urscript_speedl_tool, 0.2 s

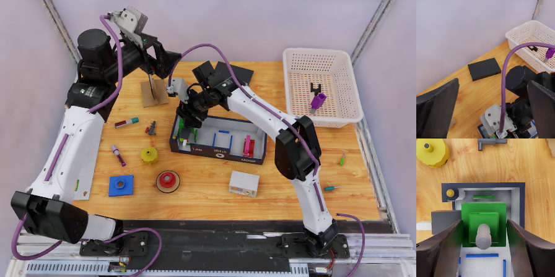R -71 833 558, -70 70 12, 17 0 99, 52. L -108 536 574, 68 3 73, 73 -3 -68, 84. Camera 974, 0 87 50, 100 0 0

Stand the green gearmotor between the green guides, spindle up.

speedl(in_tool([-0.035, -0.001, 0.037, 0.00, 0.00, 0.00]), a=5) # right
rq_move(221) # right
speedl(in_tool([0.000, 0.000, 0.000, 0.00, 0.00, 0.00]), a=5) # left
rq_move(1) # left
